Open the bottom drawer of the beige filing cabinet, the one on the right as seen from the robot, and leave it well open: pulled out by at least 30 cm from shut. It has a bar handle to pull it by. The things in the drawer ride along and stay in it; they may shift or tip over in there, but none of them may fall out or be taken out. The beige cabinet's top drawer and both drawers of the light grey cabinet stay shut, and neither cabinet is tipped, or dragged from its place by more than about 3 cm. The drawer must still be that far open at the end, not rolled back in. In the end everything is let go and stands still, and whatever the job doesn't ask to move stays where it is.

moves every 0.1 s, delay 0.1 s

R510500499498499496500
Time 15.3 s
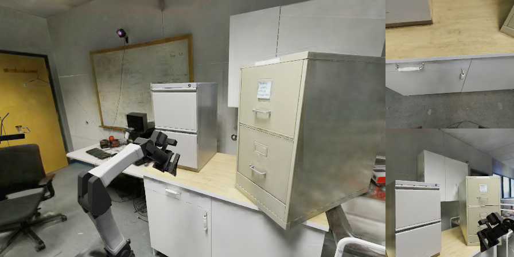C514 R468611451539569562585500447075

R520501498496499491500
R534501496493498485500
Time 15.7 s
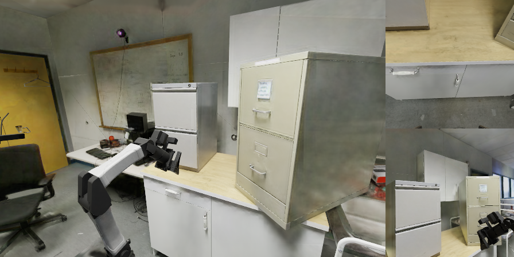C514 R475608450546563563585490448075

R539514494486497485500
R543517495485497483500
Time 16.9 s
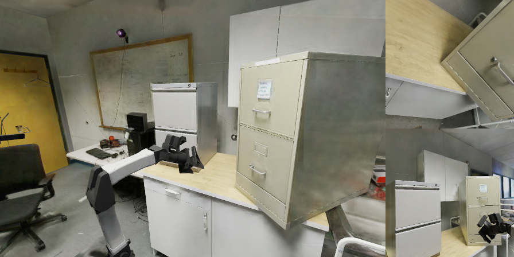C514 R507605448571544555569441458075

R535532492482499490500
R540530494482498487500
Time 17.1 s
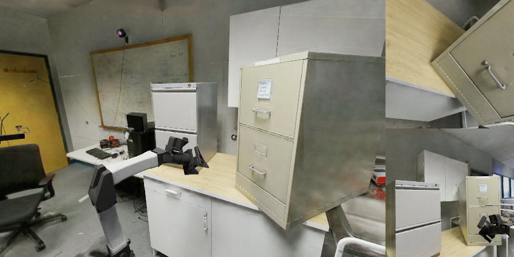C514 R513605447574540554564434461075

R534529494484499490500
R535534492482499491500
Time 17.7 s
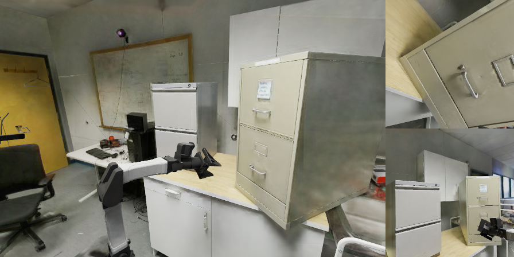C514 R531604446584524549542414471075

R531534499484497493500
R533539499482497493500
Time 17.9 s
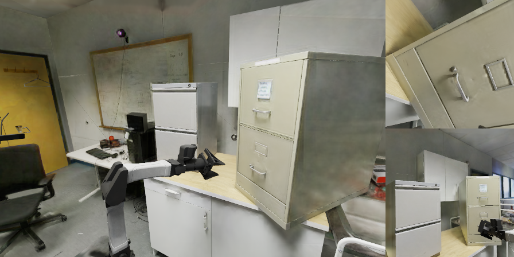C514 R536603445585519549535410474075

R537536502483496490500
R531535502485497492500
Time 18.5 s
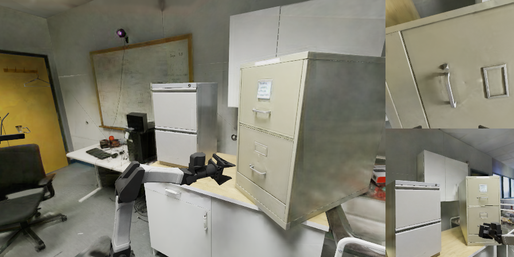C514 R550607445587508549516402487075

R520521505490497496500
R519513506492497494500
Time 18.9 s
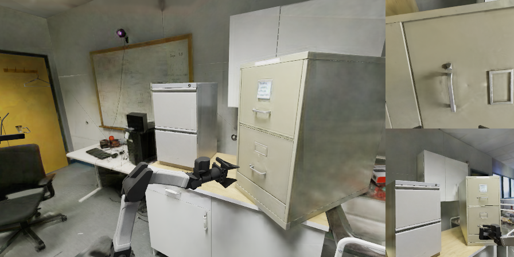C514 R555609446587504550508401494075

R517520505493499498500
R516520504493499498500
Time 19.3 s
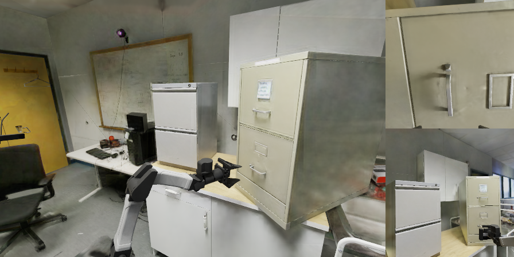C514 R559609447587501550503400497075

R514517503495499499500
R511518502495499500500
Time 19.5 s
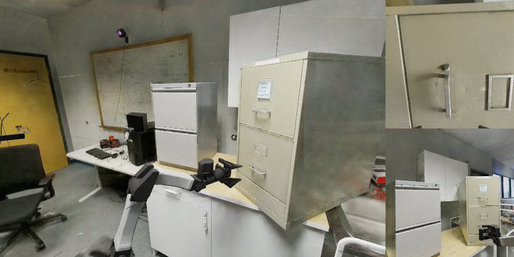C514 R560609448586500550501400499075

R509518502496499501500
R508518502496499501500
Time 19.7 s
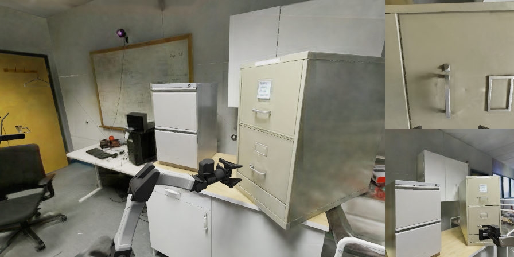C514 R561609448586500551500400499075

R507518502497499502500
R507519502497499502500
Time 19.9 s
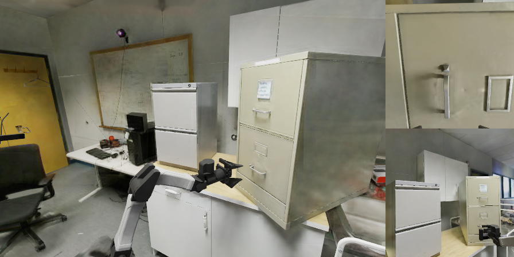C514 R561608448586499551499400499075

R507520501497499502500
R506518501497500502500
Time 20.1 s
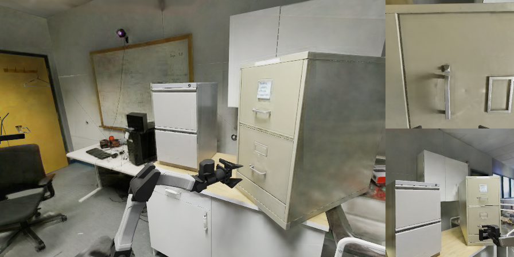C514 R561610448586500551500400500075

R504511501
R501504501
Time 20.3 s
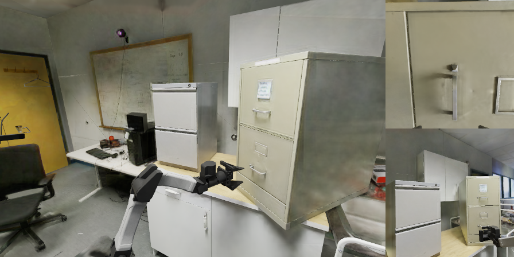C514 R563613448586502551501400502075

hold
hold
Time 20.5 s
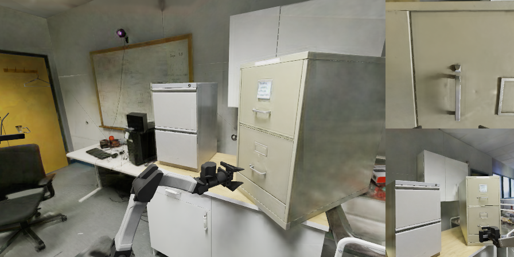C514 R563613448586502551501400502075

hold
R514496504
R528493509
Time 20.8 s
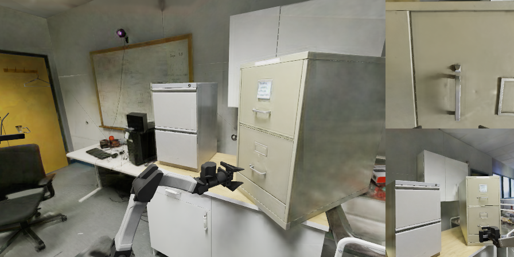C514 R563613448586502551501400502075

R525495508
R526500507
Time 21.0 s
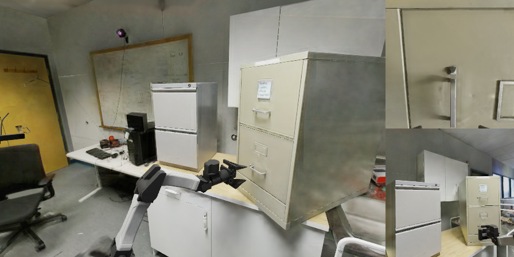C514 R569610451586501551500400502075

R526502508
R527501509
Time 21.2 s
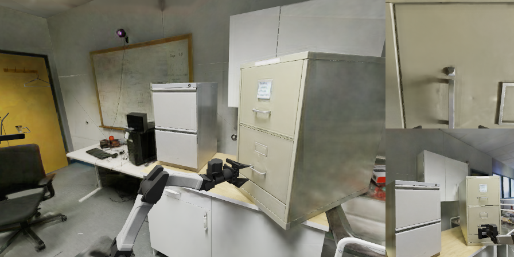C514 R572610451586501551500400502075

R522502507
R515502504
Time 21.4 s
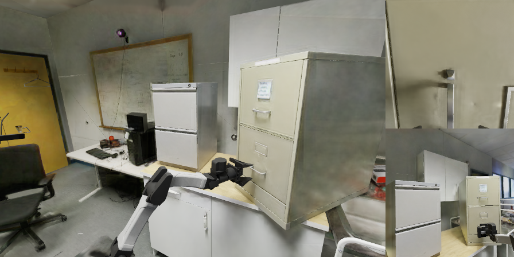C514 R577610453586501551501400502075

R513503504
R512503504
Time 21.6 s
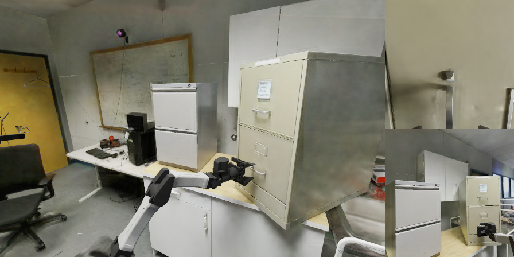C514 R579610454586501551500400502075

R511504504
R510506503
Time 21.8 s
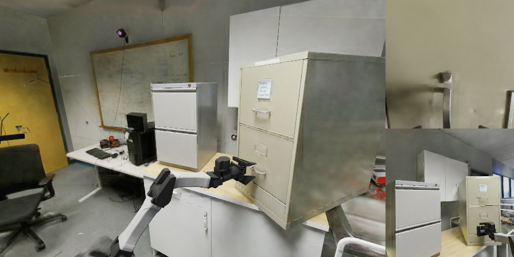C514 R581609455586501551500400502075

R510507503
R510507502
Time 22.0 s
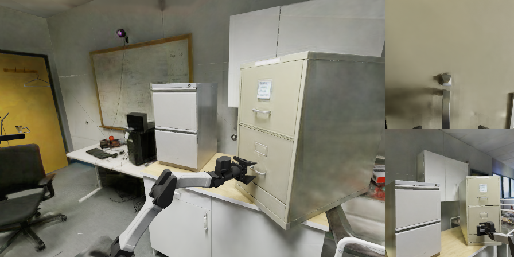C514 R583609456586501551500400502075

R510507502
R507507501
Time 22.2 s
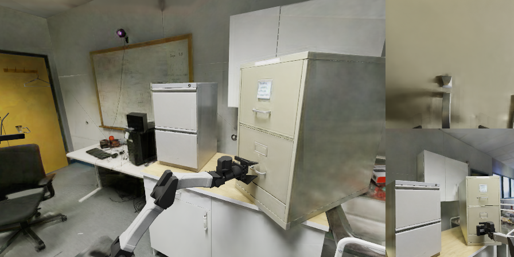C514 R584609456586501551500400502075

R505506500499500501460
R503506500499500502460
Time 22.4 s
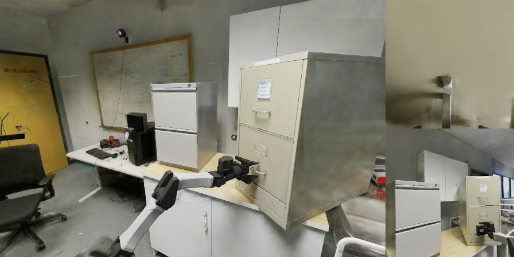C514 R585609456586501551500400502067

R502506500499500502460
R502506500500500501463
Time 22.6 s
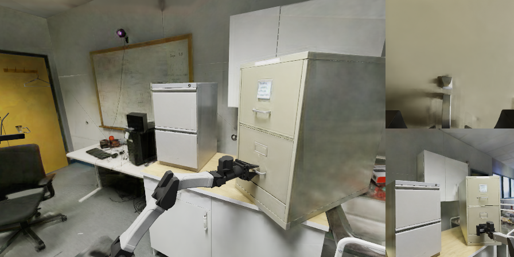C514 R585609456586501551501400502027

R502506500500500501484
R501501499500500500493
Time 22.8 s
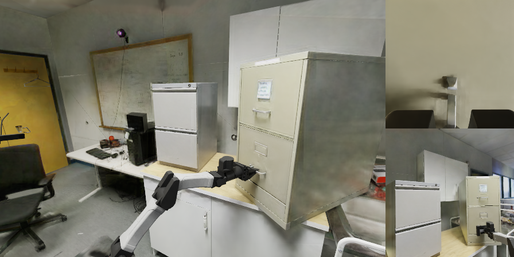C514 R585611456586503551502400503008

R501501499500500500493
R501501499500500500493
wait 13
R493501496
R485500493
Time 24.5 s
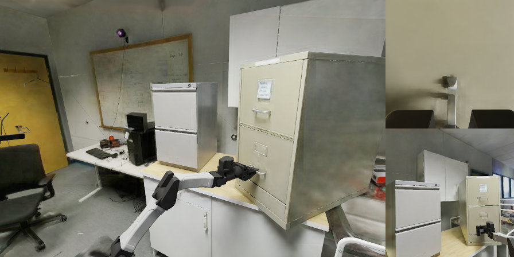C514 R585611456586502551501400502008

R471501488
R459502483499500503493
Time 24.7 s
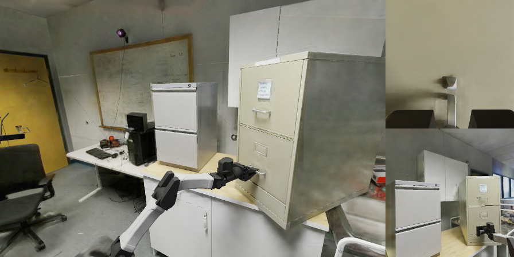C514 R584610456586499552498400501007

R460502484499501504494
R460502482499502504494
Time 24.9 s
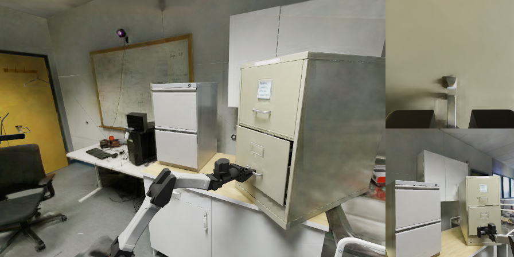C514 R577611453585500553499400501007

R458501480499502503494
R452501477499502503494
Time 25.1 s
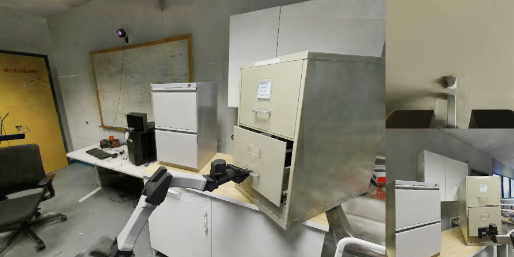C514 R573611452585500553499400501007

R461501481499503503494
R461501481499503503494
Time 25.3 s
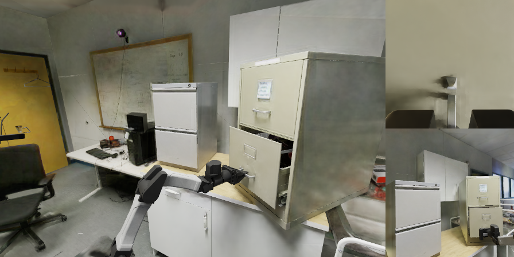C514 R567611449585500553499400502007

R458500480500503502494
R451501477499503502494
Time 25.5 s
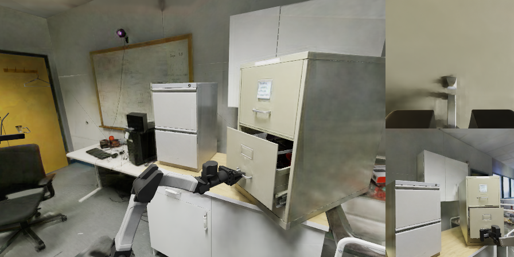C514 R561611447585500553499400502007

R458501480499503502494
R458500480500503502494
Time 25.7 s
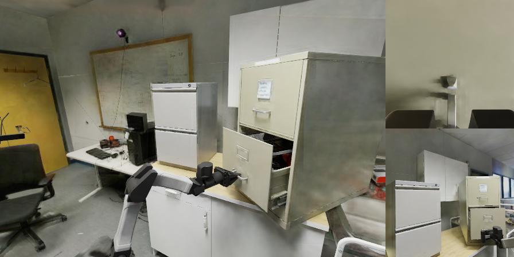C514 R556611445584501554500400502007

R457500480500503501494
R450500477500504502494
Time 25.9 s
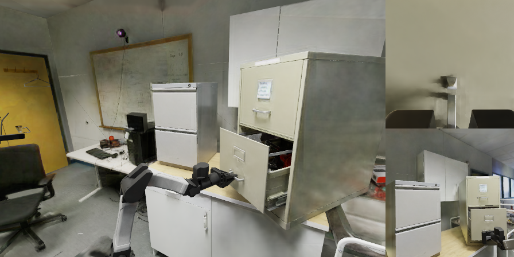C514 R551611442584501554500400502007

R457500480500504502494
R457499480500503501494
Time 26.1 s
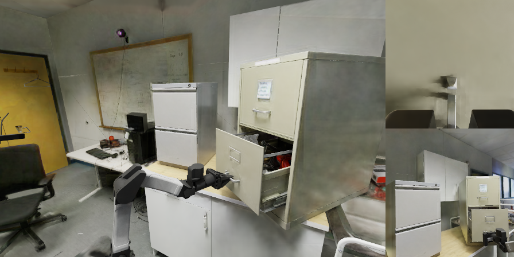C514 R546611440585501553500400502007

R455499479
R449500477
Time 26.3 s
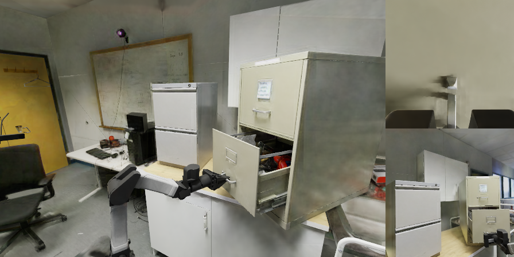C514 R540611437585502553501400502007

R457499480
R457499480
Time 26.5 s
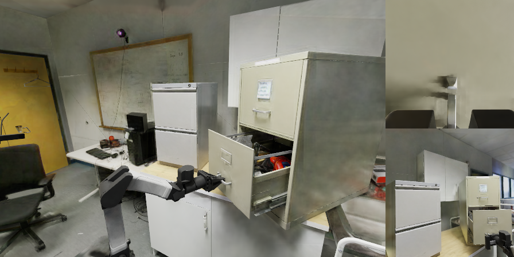C514 R533611435585502553501400502007

R455499480
R449499477
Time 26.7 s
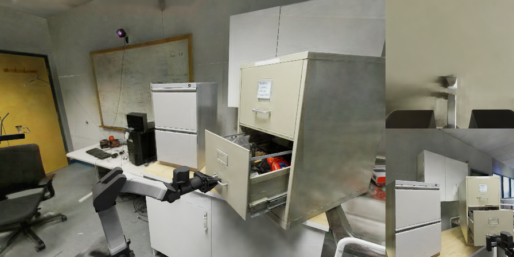C514 R530611433585502553501400502007

R456499480
R457498481
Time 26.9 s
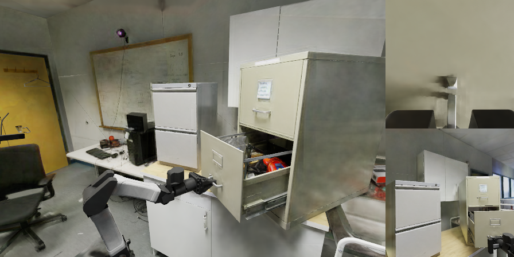C514 R523611431585503553502400503007

R456498481
R460498482
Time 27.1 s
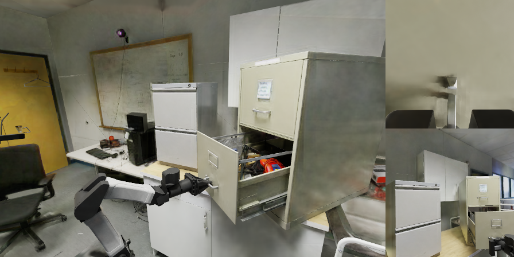C514 R519611429585503552502400503007

R462498483
R467498486
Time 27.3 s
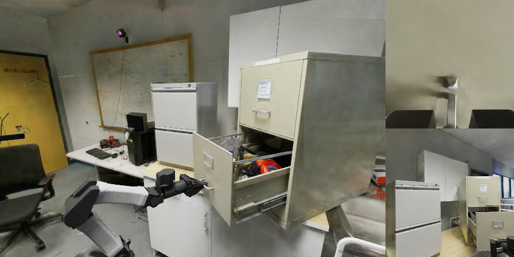C514 R513611426585504552502400503007

R472498488
R476498489
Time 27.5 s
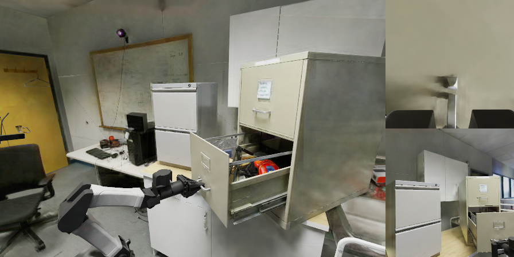C514 R510611425585504552503400503007

R482498492501501498532
R486497494501501498532
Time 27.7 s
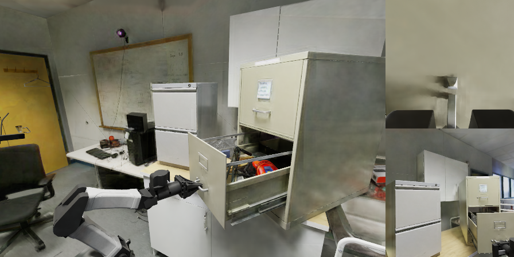C514 R508611424586503552502400503012

R488498495501501498527
R492504495500502500506
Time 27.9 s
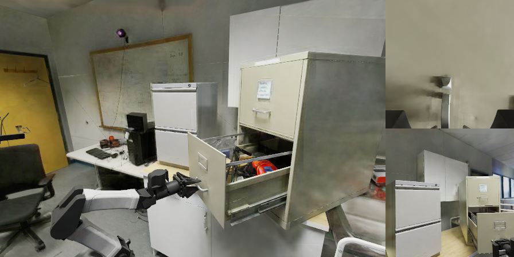C514 R506609424585501552500400502037

R493507495
R493507495
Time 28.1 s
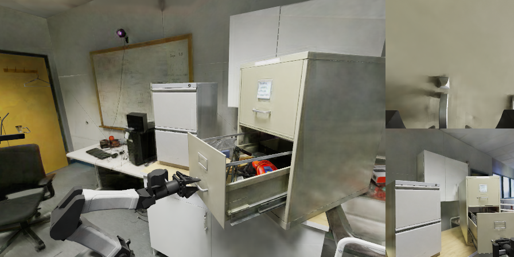C514 R506609424586501552500400502039

R495506496
R497504498
